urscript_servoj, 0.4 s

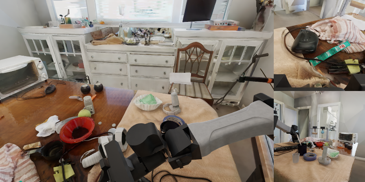R joints 37 153 132 -4 -15 -20, 546 450 68, 55 73 -40, 83 -51 21, 40. Camera 380 542 489, 45 -73 -51, -85 -52 0
servoj([0.6494, 2.6629, 2.2978, -0.0672, -0.2536, -0.3505])
rq_move(117)

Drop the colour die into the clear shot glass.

servoj([0.6439, 2.8115, 2.4882, -0.1283, -0.2565, -0.3545])
rq_move(118)
